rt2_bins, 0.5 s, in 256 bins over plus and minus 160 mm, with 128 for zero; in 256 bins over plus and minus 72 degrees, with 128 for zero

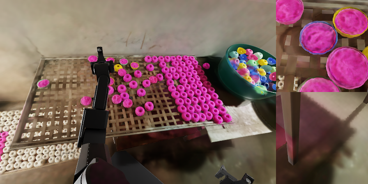R 515 -286 -17, 85 -12 -51, -4 -98 18, 99. L 520 631 108, 48 56 -68, 77 -64 1, 75. Base. Camera 196 217 681, 48 22 -85, 59 -79 13

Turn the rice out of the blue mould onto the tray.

0 128 128 128 128 128 128 2 141 148 107 125 131 129 64 128 128 128
